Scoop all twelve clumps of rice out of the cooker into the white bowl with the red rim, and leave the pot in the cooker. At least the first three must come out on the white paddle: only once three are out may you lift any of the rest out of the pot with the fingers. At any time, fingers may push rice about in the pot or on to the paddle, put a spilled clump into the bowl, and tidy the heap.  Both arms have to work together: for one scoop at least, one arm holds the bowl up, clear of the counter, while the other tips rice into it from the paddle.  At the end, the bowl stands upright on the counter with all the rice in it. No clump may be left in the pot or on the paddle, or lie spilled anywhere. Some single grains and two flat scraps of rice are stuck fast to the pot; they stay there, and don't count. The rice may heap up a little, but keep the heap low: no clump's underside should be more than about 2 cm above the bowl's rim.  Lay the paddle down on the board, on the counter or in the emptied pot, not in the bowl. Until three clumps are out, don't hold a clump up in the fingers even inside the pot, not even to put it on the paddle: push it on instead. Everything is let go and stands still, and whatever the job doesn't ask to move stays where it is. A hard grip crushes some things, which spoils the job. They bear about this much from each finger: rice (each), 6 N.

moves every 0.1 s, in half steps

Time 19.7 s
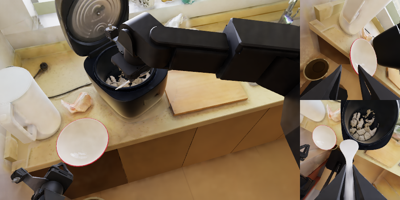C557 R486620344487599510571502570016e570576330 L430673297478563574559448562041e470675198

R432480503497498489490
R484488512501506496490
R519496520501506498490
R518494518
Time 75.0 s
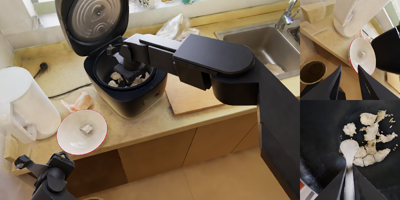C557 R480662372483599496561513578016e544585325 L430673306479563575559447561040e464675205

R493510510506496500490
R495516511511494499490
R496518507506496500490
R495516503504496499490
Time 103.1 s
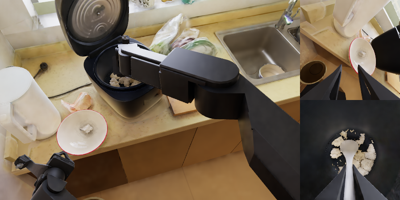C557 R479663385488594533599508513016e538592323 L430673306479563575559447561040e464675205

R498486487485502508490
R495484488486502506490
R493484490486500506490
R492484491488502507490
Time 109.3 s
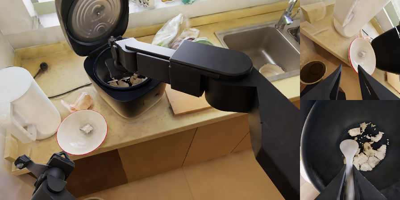C557 R473658376478596518588511546016e544589325 L430673306479563575559447561040e464675205

R491494487497496497490
R491496489
R489496488
R489496488
R488496490
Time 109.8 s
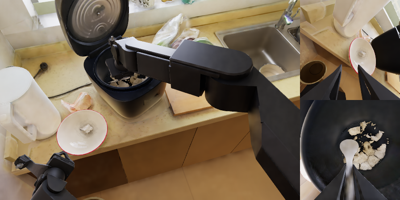C557 R474658376479596517588511546016e544588325 L430673306479563575559447561040e464675205

R488496490
R489498488
R489498488
R492498493
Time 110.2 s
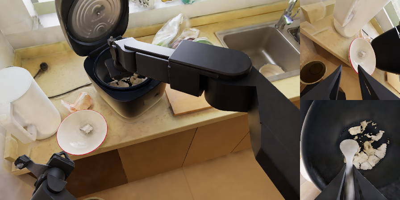C557 R473658375479596517588511547016e544588325 L430673306479563575559447561040e464675205

R493500494
R495498496
R496498499
hold
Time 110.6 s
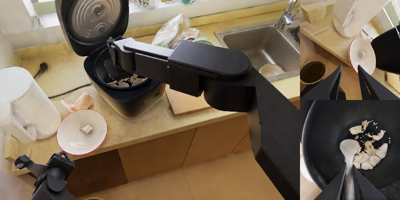C557 R473658375479597516588511547016e543588325 L430673306479563575559447561040e464675205

hold
hold
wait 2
R508500507508494500490
R515504513518488501490
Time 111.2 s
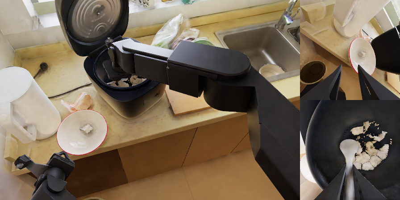C557 R471658374478596519586510550016e544588325 L430673306479563575559447561040e464675205

R534506520520482504490
R556510531515482504490
R566512540508482500490
R558512538502480499490
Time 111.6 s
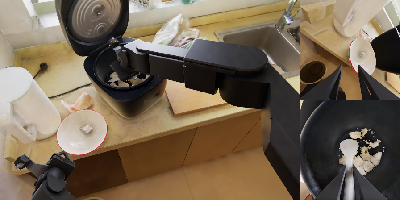C557 R476658377471593522575508565016e553588328 L430673306479563575559447561040e464675205

R544514536501486496490
R544518542498494493490
R539516536
R530514527503508497490
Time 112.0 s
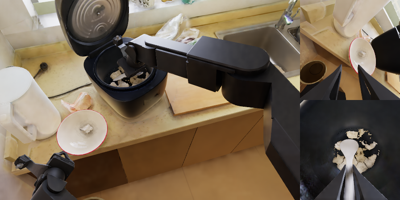C557 R481659382471594519571507570016e554588328 L430673306479563575559447561040e464675205

R514512508
R512512503
R512512501
R512512501
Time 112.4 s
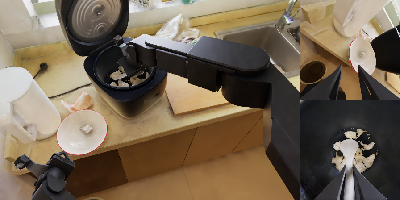C557 R481660382472594520571507570016e554588328 L430673306479563575559447561040e464675205

R508512500
R512508503
R510504507
R508500507
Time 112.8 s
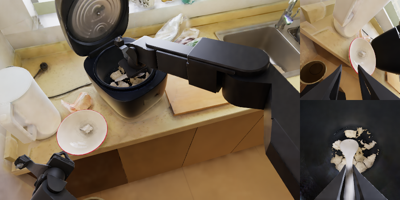C557 R482661382472594520571507570016e554589328 L430673306479563575559447561040e464675205

R505500504
hold
hold
hold
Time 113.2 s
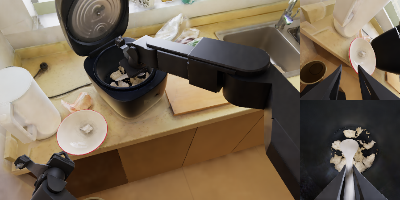C557 R482661382472594520572506569016e554589328 L430673306479563575559447561040e464675205

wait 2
R498506499502498499490
R496514499505498497490
R495520496504498495490
R489526495503496497490
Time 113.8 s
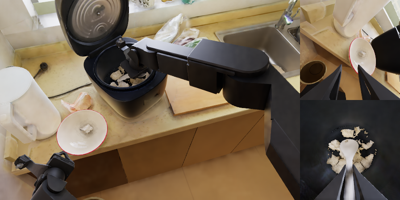C557 R483663383474594523572503570016e554590328 L430673306479563575559447561040e464675205

R483524495506494502490
R481526493504494501490
R486526492503492503490
R487524494506490508490
